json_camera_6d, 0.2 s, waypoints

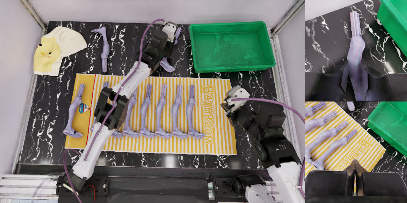R 254 13 761, -46 -55 70, 77 -64 1, 0. L 80 -267 1020, 45 -57 68, 87 43 -22, 26. Camera 911, 1 -31 -95
{"right": {"position": [0.254, 0.013, 0.761], "rotation": [-0.437, -0.542, -0.718, 0.771, -0.637, 0.012], "gripper": 0.000}, "left": {"position": [0.080, -0.267, 1.020], "rotation": [0.171, -0.697, -0.696, 0.875, 0.433, -0.218], "gripper": 0.026}}

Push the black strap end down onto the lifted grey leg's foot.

{"right": {"position": [0.219, 0.001, 0.765], "rotation": [-0.400, -0.408, -0.821, 0.691, -0.722, 0.022], "gripper": 0.000}, "left": {"position": [0.071, -0.275, 0.975], "rotation": [0.145, -0.669, -0.729, 0.871, 0.435, -0.226], "gripper": 0.000}}
